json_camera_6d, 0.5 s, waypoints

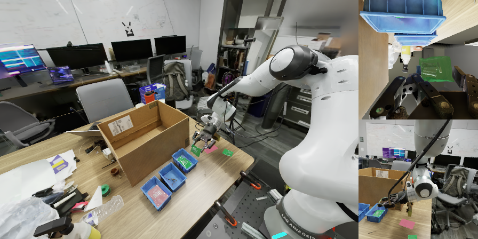R 103 168 762, -59 71 -38, 76 34 -55, 55. Camera 738, -5 -81 -59
{"arm": {"position": [0.103, 0.168, 0.762], "rotation": [0.256, 0.616, 0.745, 0.763, 0.344, -0.547], "gripper": 0.055}}

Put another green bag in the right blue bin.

{"arm": {"position": [0.069, 0.172, 0.764], "rotation": [0.655, -0.014, 0.755, 0.718, 0.324, -0.617], "gripper": 0.016}}
